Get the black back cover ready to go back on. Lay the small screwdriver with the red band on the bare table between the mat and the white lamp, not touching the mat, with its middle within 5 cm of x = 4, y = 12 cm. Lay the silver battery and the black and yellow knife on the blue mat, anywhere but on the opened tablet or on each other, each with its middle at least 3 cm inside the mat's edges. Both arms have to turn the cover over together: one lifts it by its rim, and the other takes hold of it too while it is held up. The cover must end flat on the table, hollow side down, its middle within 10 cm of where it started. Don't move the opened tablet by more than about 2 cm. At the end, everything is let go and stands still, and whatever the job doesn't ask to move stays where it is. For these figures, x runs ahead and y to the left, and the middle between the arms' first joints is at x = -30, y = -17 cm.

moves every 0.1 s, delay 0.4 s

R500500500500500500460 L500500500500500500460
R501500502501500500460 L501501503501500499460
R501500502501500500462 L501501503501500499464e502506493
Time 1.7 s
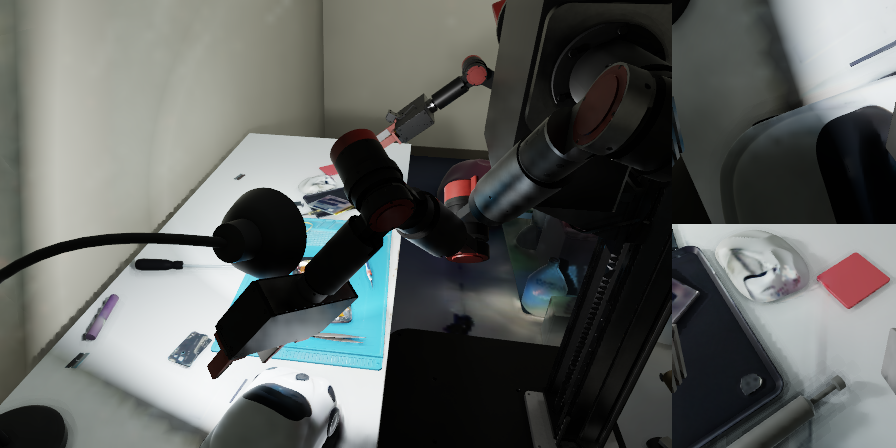C532 R526624545424563512515500599070e649602541 L468618354442581509565539565071e548597391

R500500502500501500474 L501501501500500500476e503507493
R501500502500501499486 L501502501500501500488
R501501501500500499495 L501502502501500500495
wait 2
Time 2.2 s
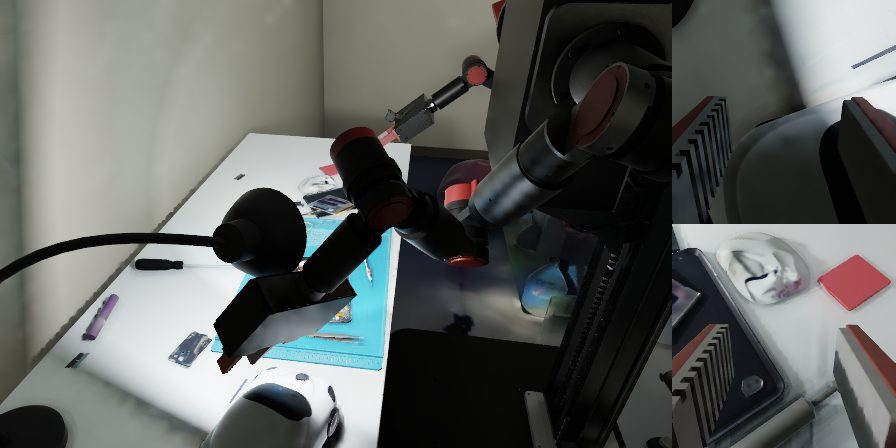C532 R526624546424564512515500599026e649602541 L468618354442581509565539565029e548598390

hold
hold
hold
L499500499e499503495
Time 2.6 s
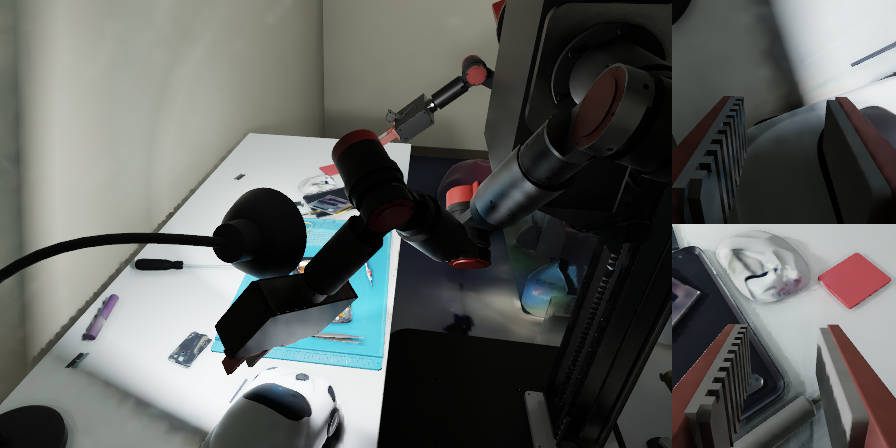C532 R526624546424564512515500599023e649602541 L468618354442581509565539565026e548598390

L495499494500501502500e498512482
L492499490501502503500e498521465
L492500488501504503500e499527450
L495500488500506502500e501528439
L501503490500508499500e502524433
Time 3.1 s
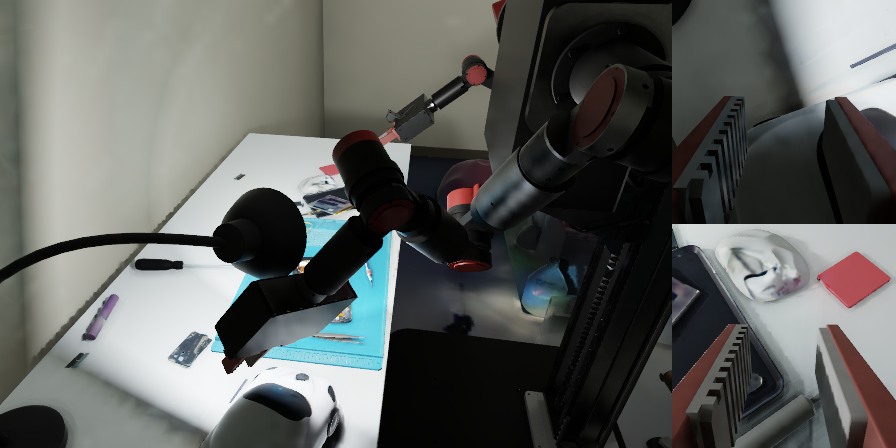C532 R526624546424564512515500599023e649602541 L467618354441580510565540565026e548602384

L507506491500509497500e504517434
L511507494499508496500e506511441
L512507496498507495500e505506453
L509505497499504496500e503502471
